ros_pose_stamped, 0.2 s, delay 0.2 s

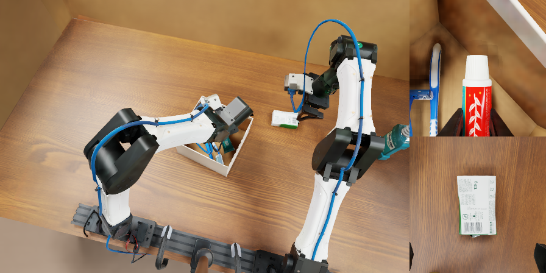R 477 -197 122, 0 27 -96, 100 8 2, 97. L 373 37 59, 52 8 -85, 52 -82 24, 22. Camera -19 -14 832, 40 11 -91, 25 -97 0
right_pose: {position: {x: 0.4772, y: -0.1969, z: 0.1224}, orientation: {x: -0.672, y: -0.728, z: -0.098, w: 0.093}}
right_gripper: {position: 0.0969}
left_pose: {position: {x: 0.3727, y: 0.0374, z: 0.0587}, orientation: {x: 0.916, y: 0.294, z: 0.268, w: 0.044}}
left_gripper: {position: 0.0216}

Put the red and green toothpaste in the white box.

right_pose: {position: {x: 0.4772, y: -0.1970, z: 0.1225}, orientation: {x: -0.672, y: -0.728, z: -0.098, w: 0.092}}
right_gripper: {position: 0.0970}
left_pose: {position: {x: 0.3639, y: 0.0453, z: 0.0281}, orientation: {x: 0.922, y: 0.291, z: 0.256, w: 0.026}}
left_gripper: {position: 0.0176}
